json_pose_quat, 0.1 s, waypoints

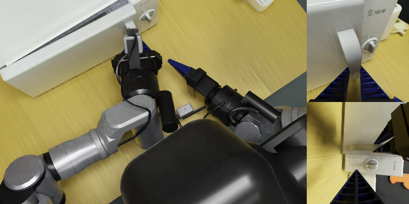R 340 -197 97, 93 33 -19, 18 6 98, 0. L 431 -143 143, 77 -39 -51, -45 -89 0, 23. Camera 131 0 1116, 14 -9 -99, -56 -83 0
{"right": {"position": [0.340, -0.197, 0.097], "rotation": [0.367, 0.447, 0.630, 0.519], "gripper": 0.000}, "left": {"position": [0.431, -0.143, 0.143], "rotation": [0.117, 0.844, -0.200, 0.483], "gripper": 0.023}}

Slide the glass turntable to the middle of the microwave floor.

{"right": {"position": [0.340, -0.197, 0.096], "rotation": [0.367, 0.446, 0.630, 0.519]}, "left": {"position": [0.440, -0.143, 0.143], "rotation": [0.110, 0.845, -0.190, 0.489], "gripper": 0.000}}
